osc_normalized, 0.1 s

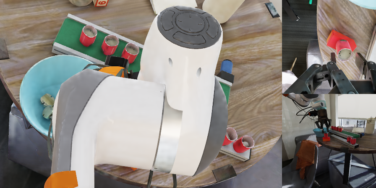R 498 -256 80, -6 -19 -98, 92 -38 1, 41. Camera 298 0 711, 40 -34 -85, -14 -94 31

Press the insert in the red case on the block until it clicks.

[0.001, 0.000, 0.025, 0.003, 0.001, 0.003, 0.08]
